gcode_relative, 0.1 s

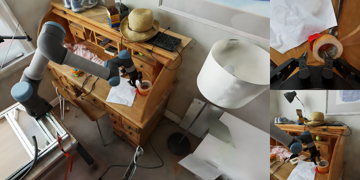R 590 -481 99, 8 -39 -92, 98 -12 13, 47. Camera -41 -915 1024, 49 36 -79, 59 -80 0

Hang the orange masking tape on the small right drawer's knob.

G91 G1 X0.9 Y-1.4 Z-8.0 A0.0 B0.0 C0.0 S46.7
